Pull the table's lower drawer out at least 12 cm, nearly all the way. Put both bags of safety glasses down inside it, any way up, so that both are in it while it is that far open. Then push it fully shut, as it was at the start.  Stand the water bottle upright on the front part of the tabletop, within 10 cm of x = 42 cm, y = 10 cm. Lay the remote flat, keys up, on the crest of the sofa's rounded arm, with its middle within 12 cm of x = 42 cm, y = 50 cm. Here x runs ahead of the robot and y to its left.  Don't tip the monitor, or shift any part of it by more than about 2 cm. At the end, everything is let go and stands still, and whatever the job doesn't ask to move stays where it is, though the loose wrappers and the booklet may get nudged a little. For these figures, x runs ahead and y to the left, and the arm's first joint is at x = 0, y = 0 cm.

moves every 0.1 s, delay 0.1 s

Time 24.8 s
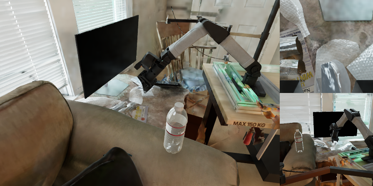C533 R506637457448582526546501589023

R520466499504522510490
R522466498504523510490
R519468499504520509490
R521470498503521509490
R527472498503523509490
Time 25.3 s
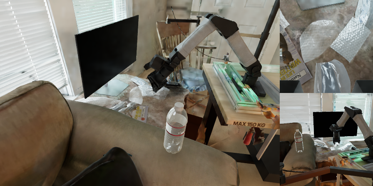C533 R520636455457581539566498576023

R523473498503521508490
R523474497503521509490
R524474496503523510490
R522474498504520509490
R521476497504521511490
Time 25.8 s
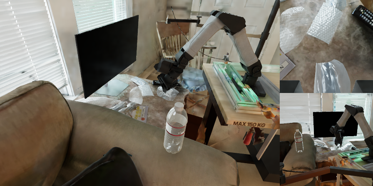C533 R535636453471582550582494557023

R524477497504522511490
R520477497503520510490
R520479496503521511490
R522479496503522511490
R519480496503519511490
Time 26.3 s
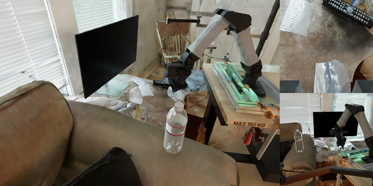C533 R548636451484581557592491538023

R518482495503520512490
R522484495503522512490
R517484496503519511490
R516490495503521512490
R517495495503523512490
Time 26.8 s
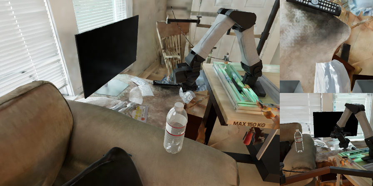C533 R564636449502579562599489512023

R519507494503520511490
R516518494501516512490
R513524494501511510490
R511532496500507507490
R506536496500504506490
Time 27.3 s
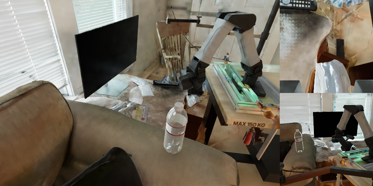C533 R573643448510577563599495491023

R503538497500503506490
R502525497501501504490
R502525498501501504490
R498529498500501506490
R499536498500501505490
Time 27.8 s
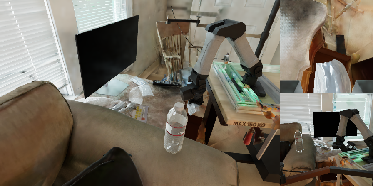C533 R575658447509578562599499487023

R502525498
R499525498501500504490
R491528496501499507490
R492535496501499508490
R491524497501499506490
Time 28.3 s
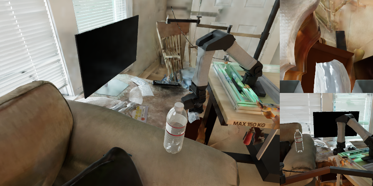C533 R579674447510578562599499485023

R487524497502498508490
R482528496503497511490
R483535497504496511490
R489522499505497508490
R488519500505497508490
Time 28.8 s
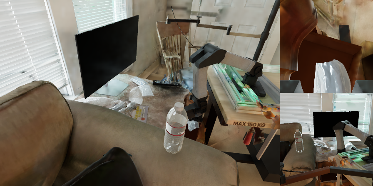C533 R581689447506578562599503487023

R481517499504497510490
R479518498504497510490
R484511500504498508490
R484508499504498508490
R481506499503498508490
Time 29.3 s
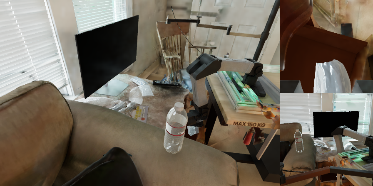C533 R582699447502577564599507489023

R480506498503498508490
R481502498503498507490
R482501498503498507490
R482501498502498507490
R482502498502499507490
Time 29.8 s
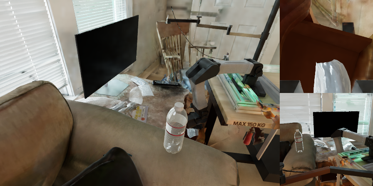C533 R582703447501576565599508490023

R483502498502499506490
R482501498502499506490
R482498498502499506528
R483495498502498506528
R483494498502498506525
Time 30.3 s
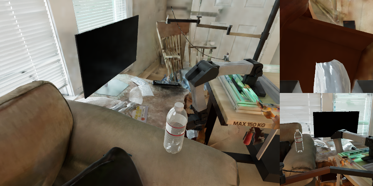C533 R581706447500576565599509490035

R484494499502498506500
R486494498502499505500
R488494499502499504500
R490495499501499503500
R491496499
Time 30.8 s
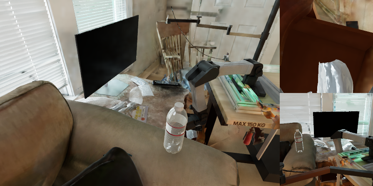C533 R580706447497575566599512491050

R492496499
R493496498
R493497498
R493497498
R495498498
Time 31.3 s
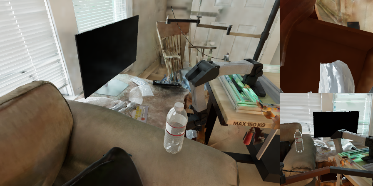C533 R579705447496574567599513491050

R497499499
hold
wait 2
R500493500498501500500
R500487500497501500500
R499474499493501500500
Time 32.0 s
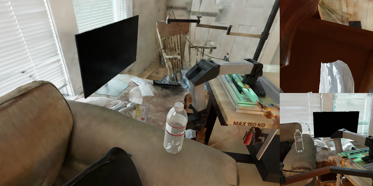C533 R577704447495575566599515491050

R502467499490502498500
R506458501490503494500
R505453500491502492500
R504445498492501491500
R503440498492501491500
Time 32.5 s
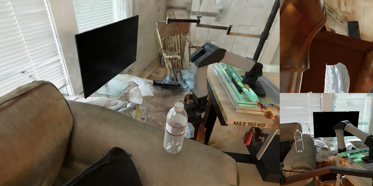C533 R574685446498580560598512487050

R501437499494498493500
R498437499496496495500
R498437499497493495500
R499438501498493494500
R496439501498492494500
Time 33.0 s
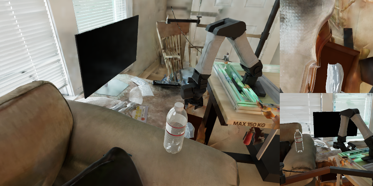C533 R572656446501582557599505491050

R491440501499492494500
R477452499500487498524
R467462498501483501524
R469475500503478501513
R473482501505475499500
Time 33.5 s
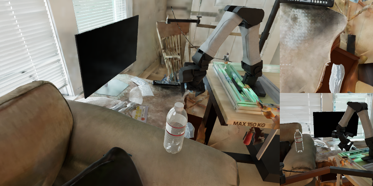C533 R566635445496582556600503503076

R471487501507473499500
R468488500508472499500
R464489499508472500500
R464490498508471500500
R464491497509471499500
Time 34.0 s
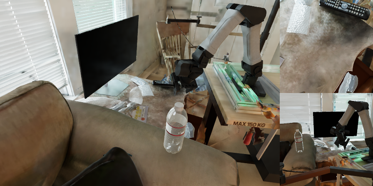C533 R551630444471578556593509536075

R466493498509471498500
R466495498509471497500
R467499497509470496500
R468504496508470495500
R469509498508470494500
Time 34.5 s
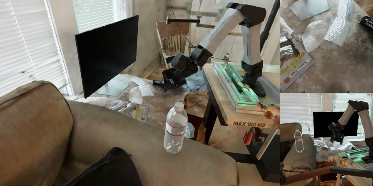C533 R536624442448570549576512564075

R470511499508471494500
R469511498508470495500
R467510496508470496500
R466510496508470497500
R465511496508470497500
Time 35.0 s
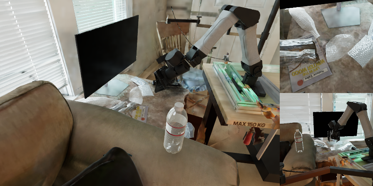C533 R519620440429563533547507588075

R465511495507470497500
R464512495507469498500
R464512494507469499500
R464514493507469500500
R465516492507469500500
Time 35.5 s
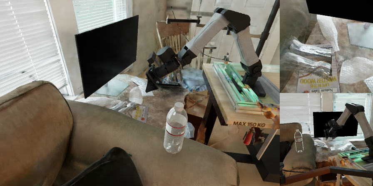C533 R504618439420559512515500599075

R466519491507470501500
R467520492507470502500
R469523492508471503500
R470525492508471504500
R470527491509471505500
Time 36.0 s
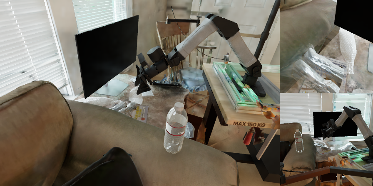C533 R491619435416554490484493598075

R471529491509472506500
R472530492508472506500
R476531493508474506500
R484529495506479504500
R489529496505482502500
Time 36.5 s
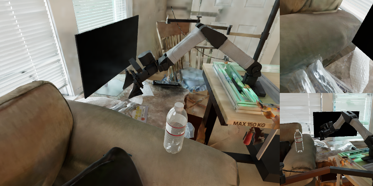C533 R477622431417546468455480587075

R490528497504485501500
R491527498504487501500
R493528500503489501500
R496528501503490500500
R497529502502491499500
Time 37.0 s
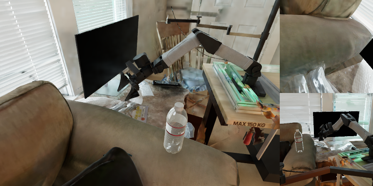C533 R471624429421543455441472576075

R497529503502492499500
R496528503502492499500
R498528503502493498500
R501527504501495498500
R503526504501497497500
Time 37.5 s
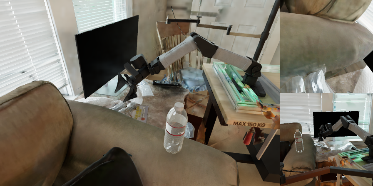C533 R468626427424542450436468570075

R504526505500498497500
R504526506500499497500
R504526506500499496500
R504524506500499496500
R503515504
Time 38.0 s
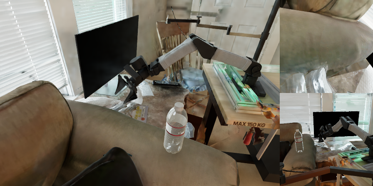C533 R468630428426543449434469569075

R500504501
R498496499
R498494498
R500498498
hold
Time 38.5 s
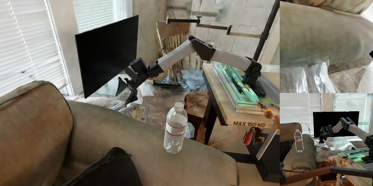C533 R469633429427544448434470568075

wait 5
R499503497
R497506494
R496511492
R496517489
R497524487
R497526486
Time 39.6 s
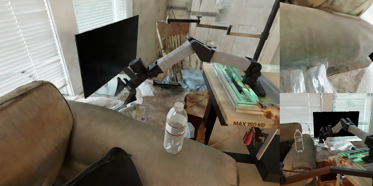C533 R467632429426543448434469568075

R498520490
R498517494
R497514496
R496514497
R497517496
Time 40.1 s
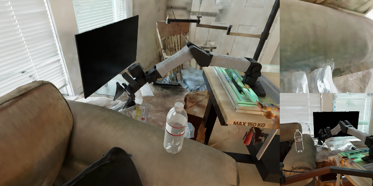C533 R466638425427543447433468567075

R498518495
R498519495
R499516495
R500513496
R501510497
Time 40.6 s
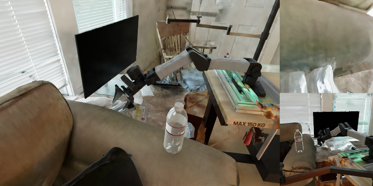C533 R464641425427543447433469567075

R501508497
R501508497
R501508497
R501508497
R501507498
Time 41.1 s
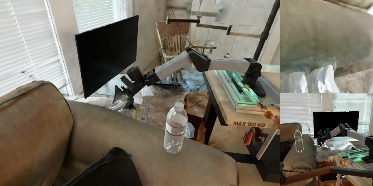C533 R464642424427544448434469568075

R501504500
hold
R499498502
R499498501
R499498501
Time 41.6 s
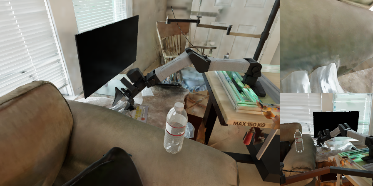C533 R465644423427544449434470569075

hold
hold
hold
R500499501500500501460
R500500501500500501460
R501501501500500500460
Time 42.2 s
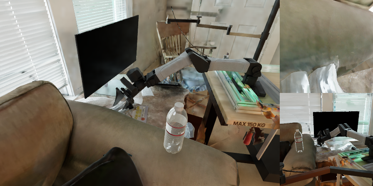C533 R464644423426544449434470569050

R501501501500500500461
R501501501500500500462
R501501500500500500462
R502502500
R502503500
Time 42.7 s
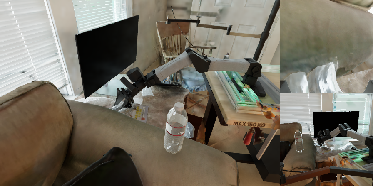C533 R464643423426544449434469569039

R502502500
hold
hold
R499494500
R498487500500500501490
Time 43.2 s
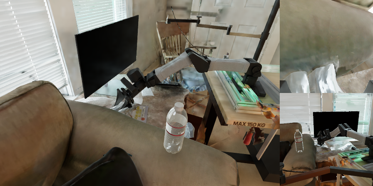C533 R464644423426543449434469569039

R494474500500500503490
R491463500500500505490
R488445500500500508490
R484428500500500511490
R483430500500500512490
R486415501500500513490
R492409502500500512490
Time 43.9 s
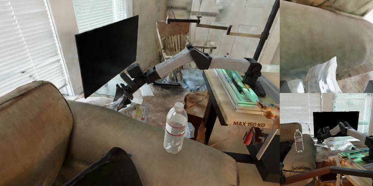C533 R463635423425541449435467569039

R494425502500500510490
R506423501500500509490
R521425500500500507490
R533440498501500503490
R534449496501499502490
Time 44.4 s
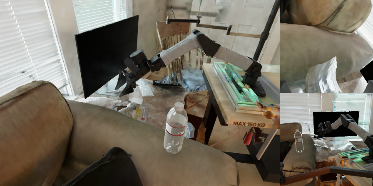C533 R468616423423539449436465569039

R535460495502500501490
R523470497
R524475495502500502490
R528476493503499502490
R535475491503499501490
